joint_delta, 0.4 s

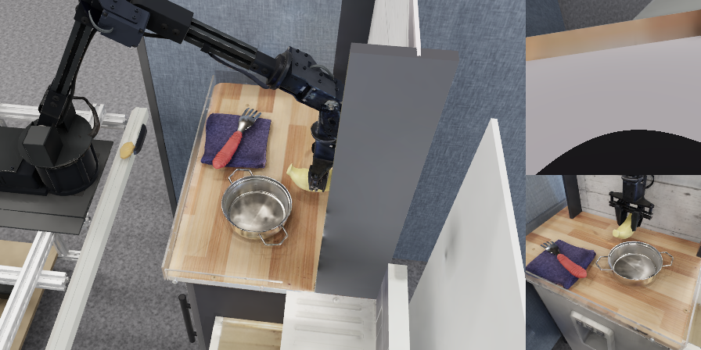R joints 3 29 -2 1 62 11, 384 15 45, -1 1 -100, -13 -99 -1, 26. Camera 372 -522 711, -8 62 -78, 99 13 0

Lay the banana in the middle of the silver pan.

R500487497500502496474
